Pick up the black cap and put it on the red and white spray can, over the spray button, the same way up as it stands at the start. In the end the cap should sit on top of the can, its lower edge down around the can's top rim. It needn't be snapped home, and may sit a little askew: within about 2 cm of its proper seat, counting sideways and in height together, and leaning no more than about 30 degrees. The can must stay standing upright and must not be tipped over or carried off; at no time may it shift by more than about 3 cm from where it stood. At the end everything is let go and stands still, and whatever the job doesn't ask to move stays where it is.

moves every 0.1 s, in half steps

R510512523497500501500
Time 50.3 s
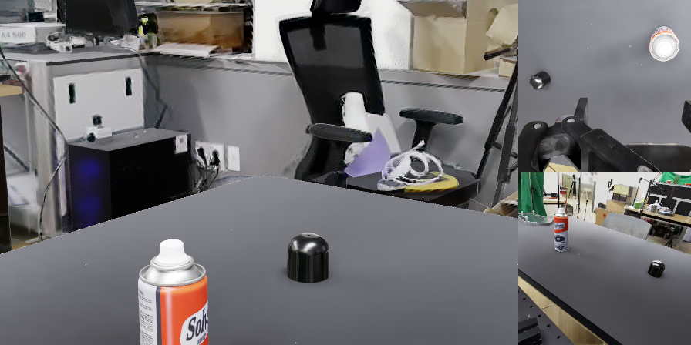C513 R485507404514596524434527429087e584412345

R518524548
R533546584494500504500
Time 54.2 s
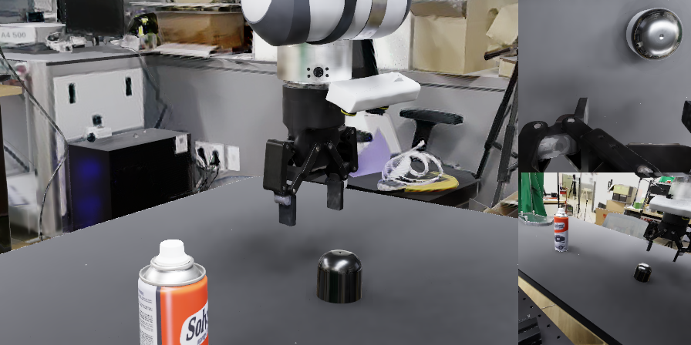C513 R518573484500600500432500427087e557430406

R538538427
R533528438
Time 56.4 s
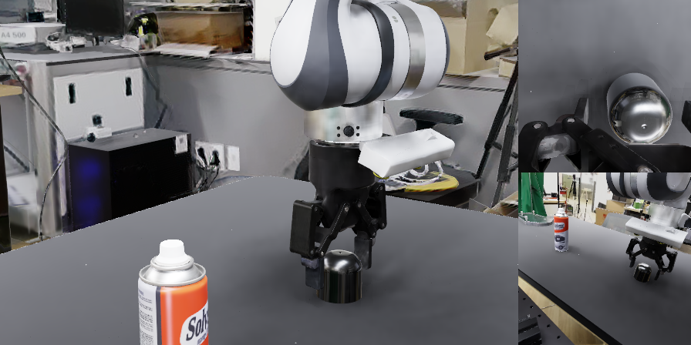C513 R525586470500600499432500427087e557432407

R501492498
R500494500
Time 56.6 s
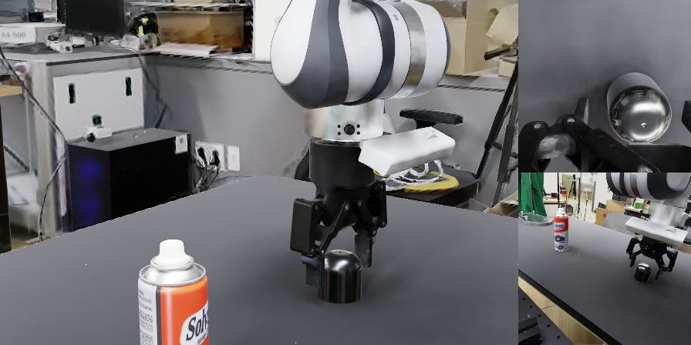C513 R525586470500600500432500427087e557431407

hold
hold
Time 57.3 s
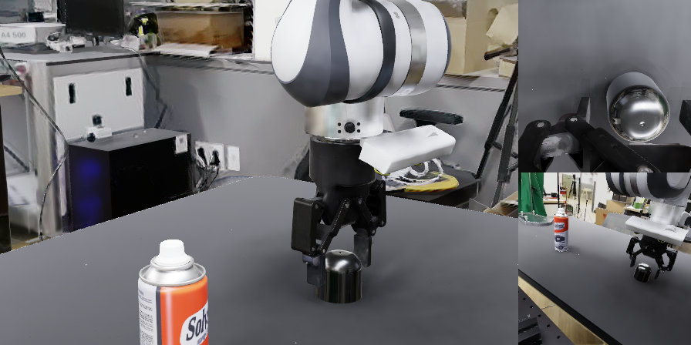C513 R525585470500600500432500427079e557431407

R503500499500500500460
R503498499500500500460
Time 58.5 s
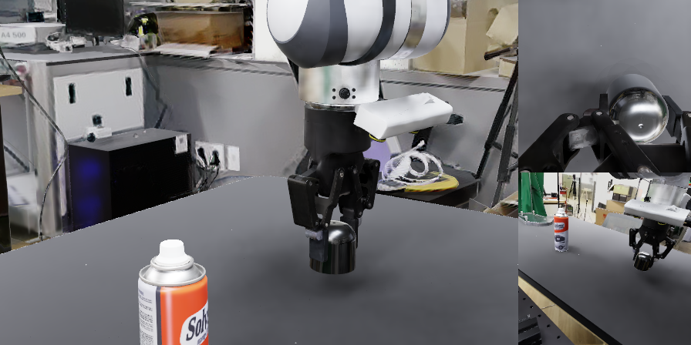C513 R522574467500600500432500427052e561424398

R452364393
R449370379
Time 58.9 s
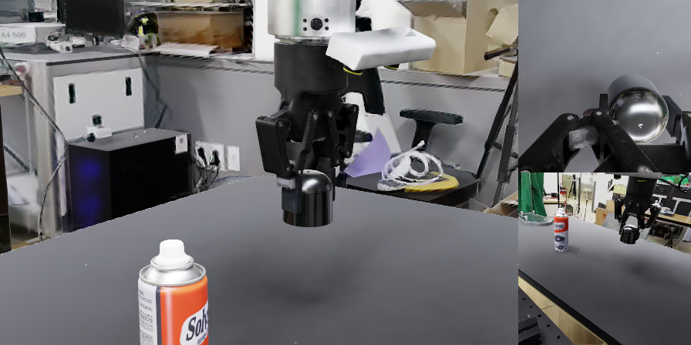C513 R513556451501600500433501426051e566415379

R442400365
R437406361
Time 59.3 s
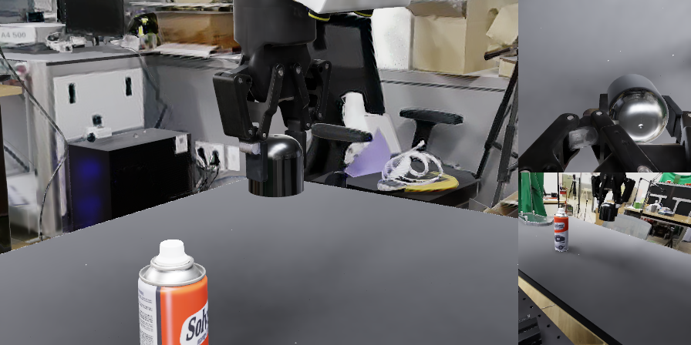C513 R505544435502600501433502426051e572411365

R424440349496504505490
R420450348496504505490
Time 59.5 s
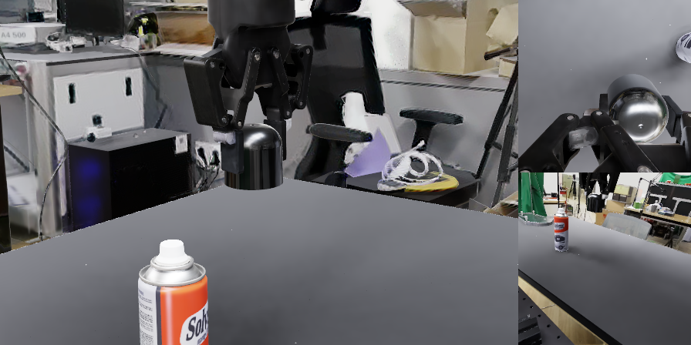C513 R499539422502600502433503426051e576411357

R422470351496502505490
R424484356496502505490
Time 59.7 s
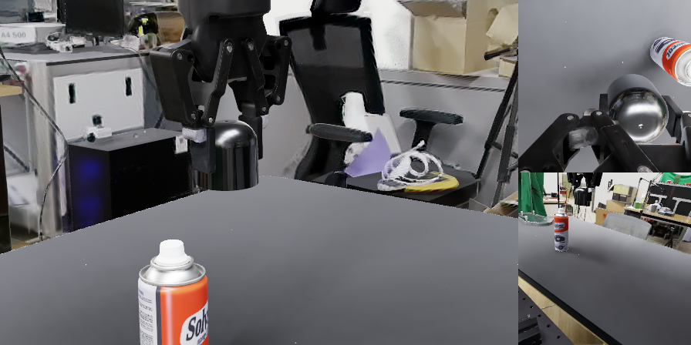C513 R493537411502600502433503426051e577411353

R437500378494502504490
R445510401494502504490
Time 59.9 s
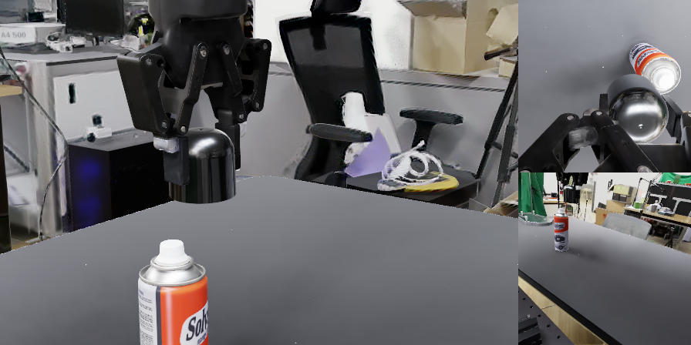C513 R490537404502600503433503426051e578411351

R458512432494504504490
R463510451494504504490
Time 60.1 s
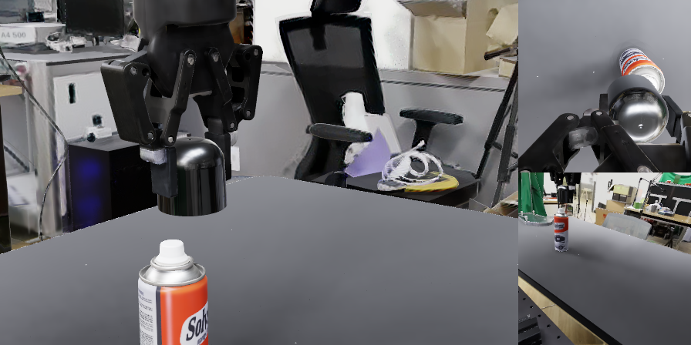C513 R488538398503600503433504426051e578411351

R469508469493502506490
R470506477493502506490
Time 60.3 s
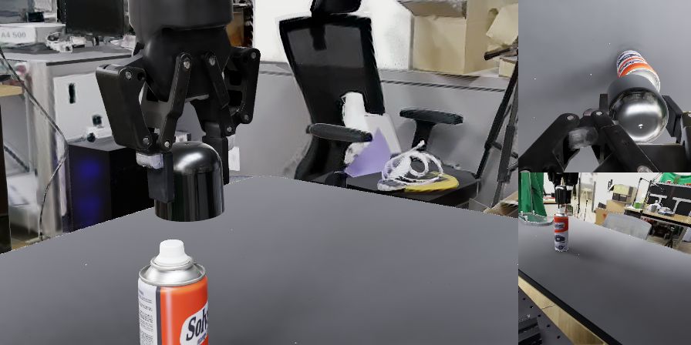C513 R488539397503600503433504426051e577411350

R472504483493502506490
R472502484493502506490
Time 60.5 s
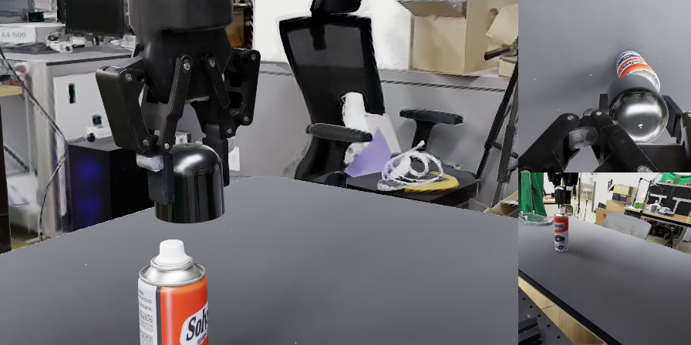C513 R488539397503600503433504426051e577411351

R472502484493502506490
R472502484493502506490
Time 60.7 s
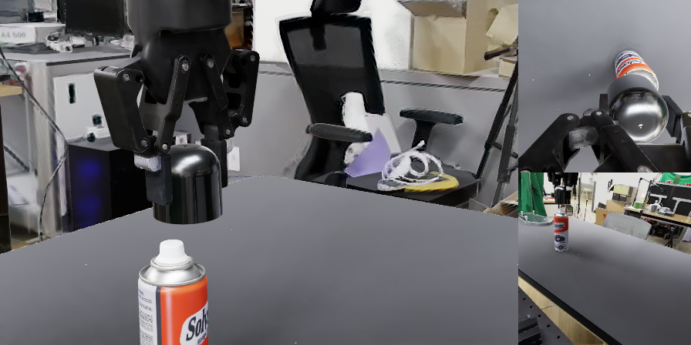C513 R487539396502600502432503427051e577411351

R473500487493500506490
R480500492
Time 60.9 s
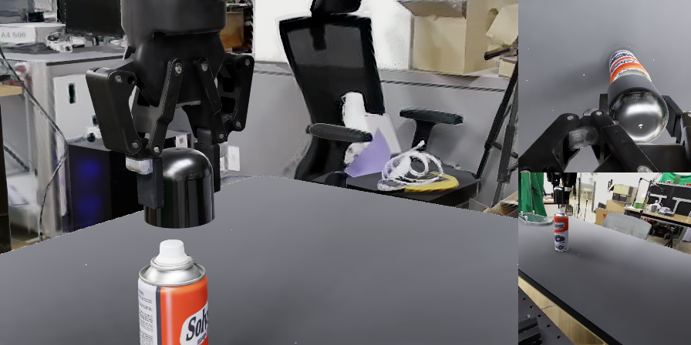C513 R486539395501600501432502427051e577411351

R486498497
R493498502
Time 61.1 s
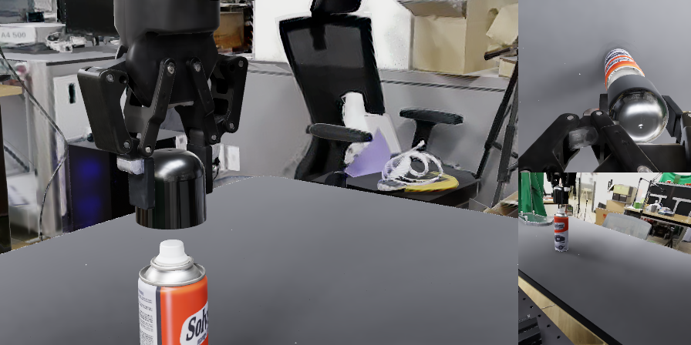C513 R484539394500600500431500427051e576411352

R497498503
hold
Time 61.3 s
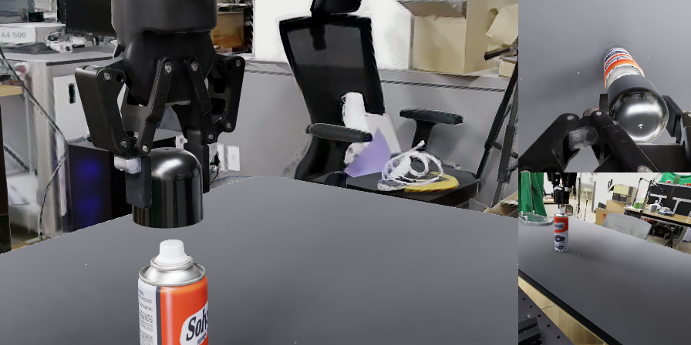C513 R484539395500600500432500427051e576411352

hold
hold
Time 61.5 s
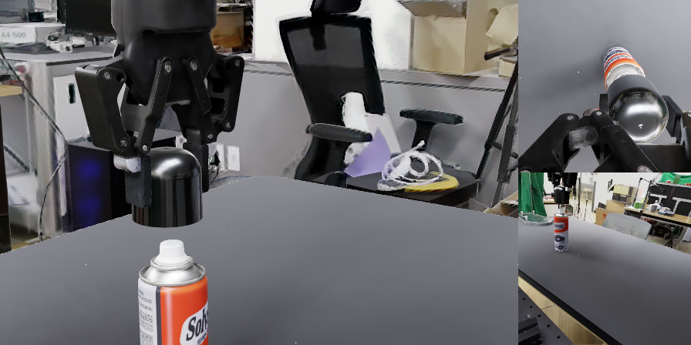C513 R484539395500600500432499427051e576411352

hold
hold
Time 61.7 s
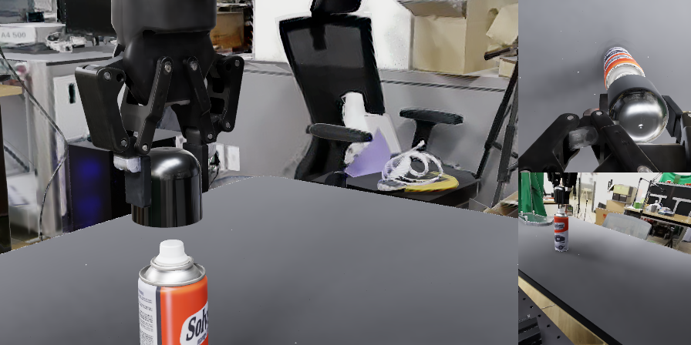C513 R484539395500600499432499426051e576411352

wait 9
R504506500
R505514498
R505522498
R503528497
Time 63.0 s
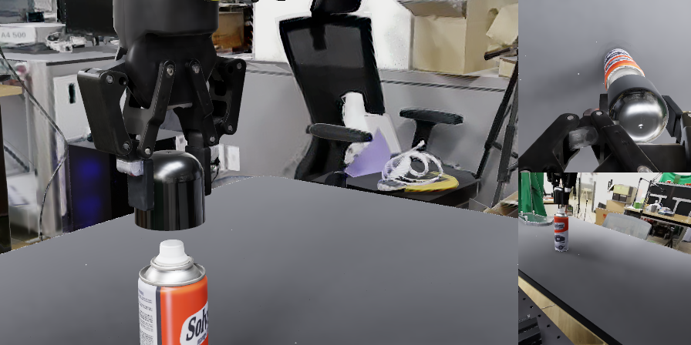C513 R484540394500600499432500426051e576411352

R501534498
R497536501
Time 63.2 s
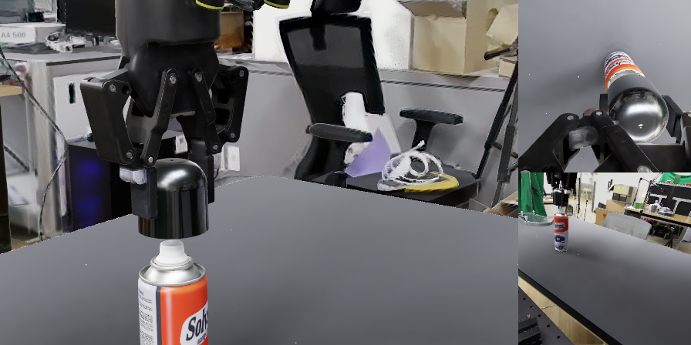C513 R485542394501600499432500427051e575411353

R496538500
R495536502
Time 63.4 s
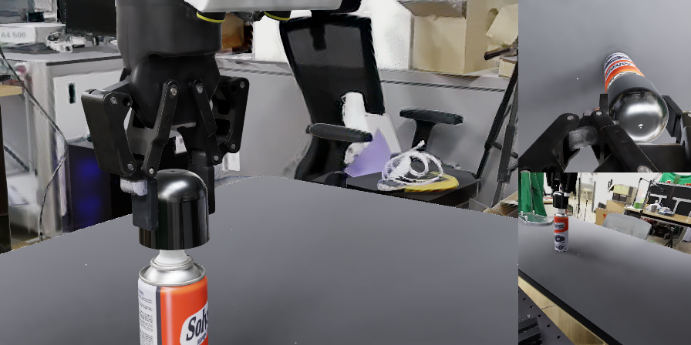C513 R485543394501600498432499427051e574411354

R495536502
R497536503
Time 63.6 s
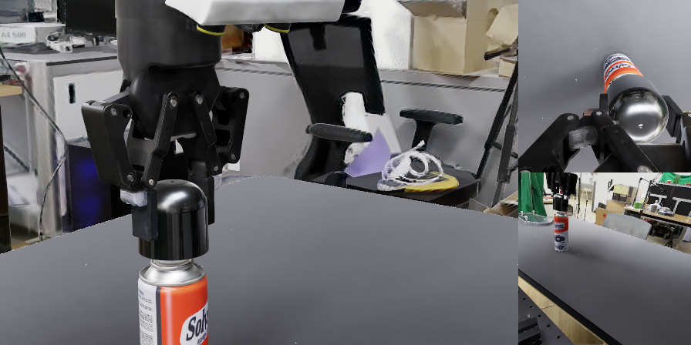C513 R485546394501600498432499427051e572411356

R497536503
R497536503
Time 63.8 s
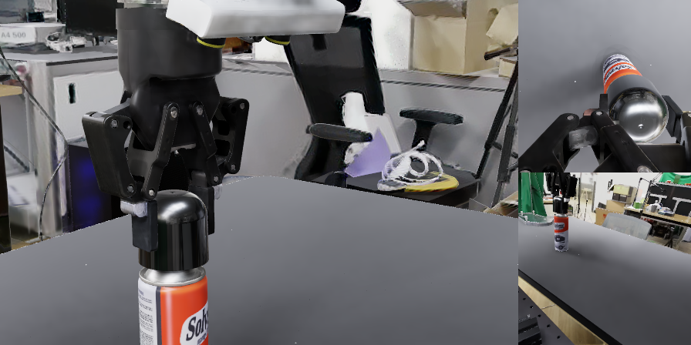C513 R485548394500600497432498427051e571411357

R496536505506500500490
R498536506506500500490
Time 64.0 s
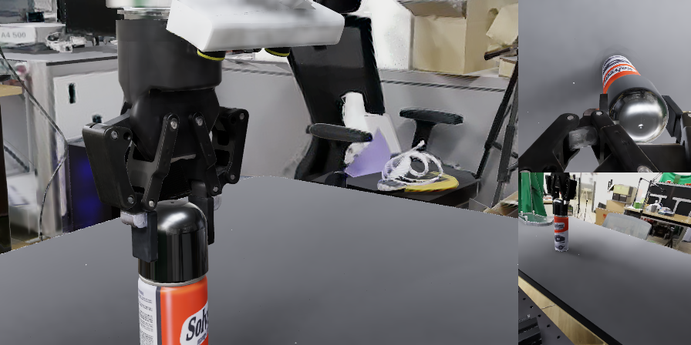C513 R485549393500600497432498426051e570411358

R498534506506500500490
R501538503
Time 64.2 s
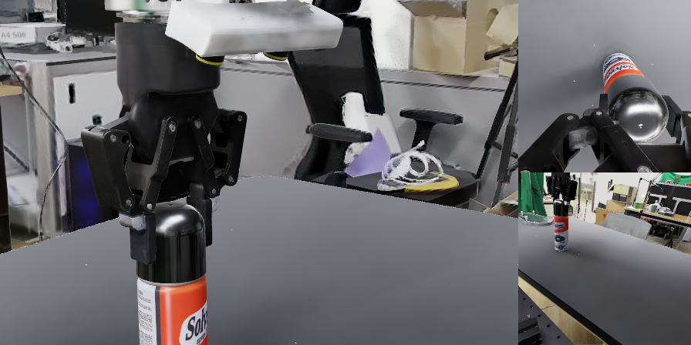C513 R484550394500600498432499426051e569411358

R501546503
R502552501
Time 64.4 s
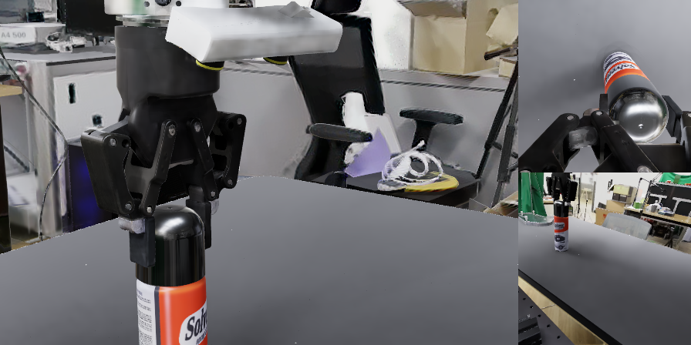C513 R484551394500600499433499426051e569412359

R502554501
R502554501
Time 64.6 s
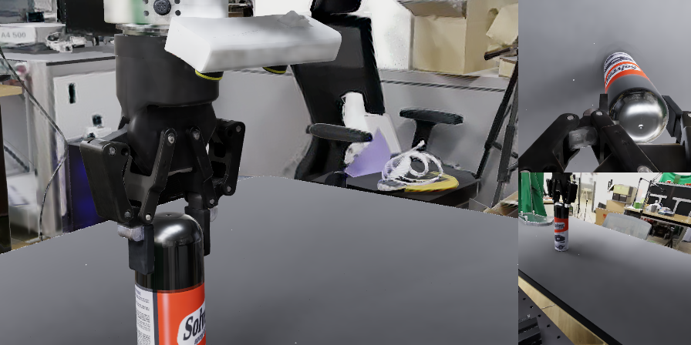C513 R484552394499600499433499426052e568412359

R500500500500500500490
hold
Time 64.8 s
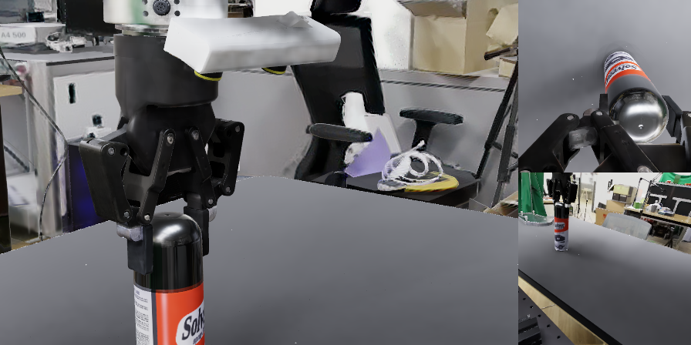C513 R484552395499600499433499426051e568412360

hold
hold
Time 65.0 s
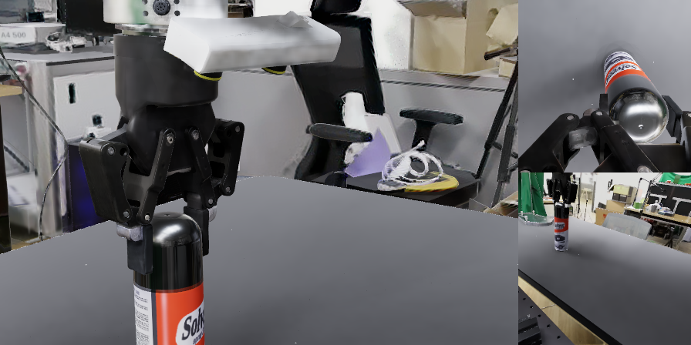C513 R484552394499600499432499426051e568412360

R503498499500500500535
R503498499500500500535
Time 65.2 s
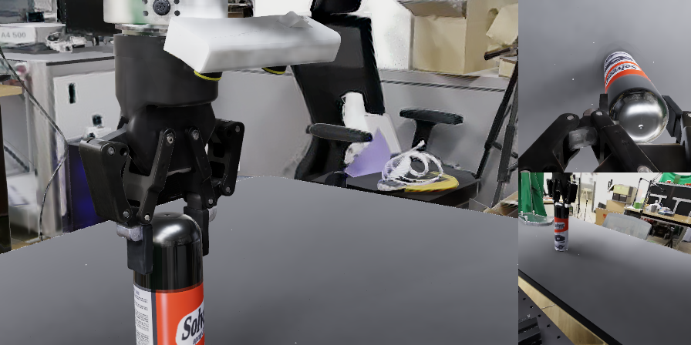C513 R484552394499600499432499426055e568412360

R503496499500500500535
R503496499500500500528
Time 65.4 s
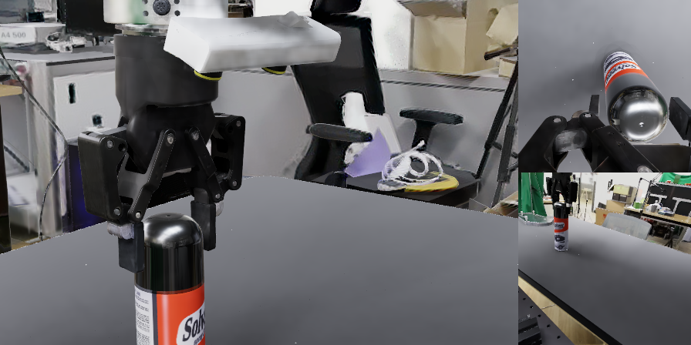C513 R484552394499600499432498426071e568412359

R502466501500500500520
R502438501500500500512
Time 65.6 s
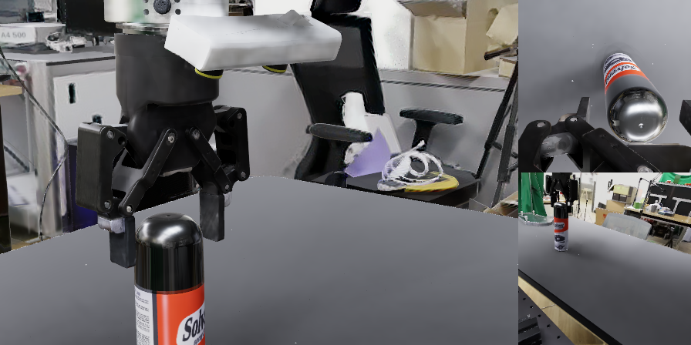C513 R484551394499600498432498426085e569412359

R501394503
R499362504
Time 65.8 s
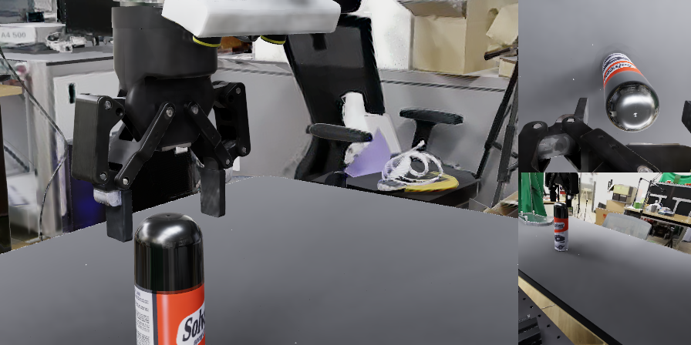C513 R484545394500600497432498426087e572411355

R500386504
R502424505
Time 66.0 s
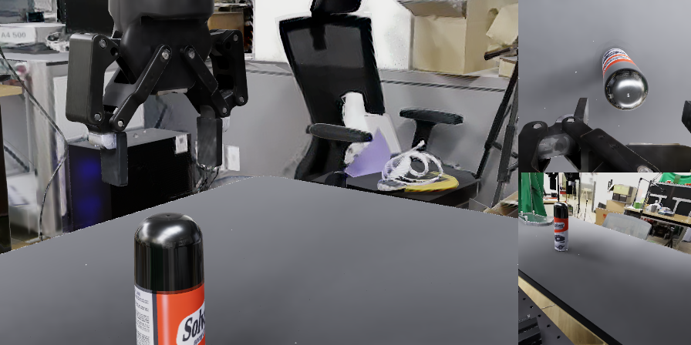C513 R484535394499600498433498426087e577411351

R504466501
R504492501
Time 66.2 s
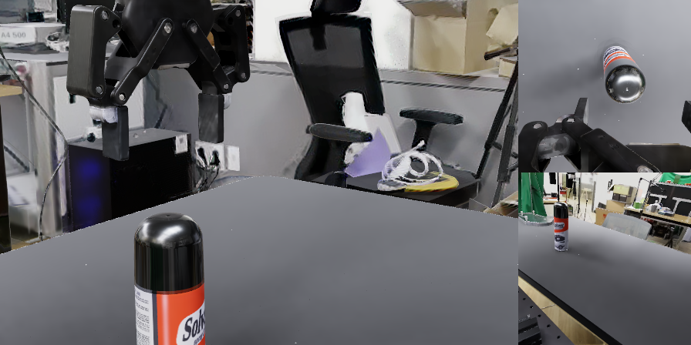C513 R484532394499600499433499426087e580411349

hold
R500504500
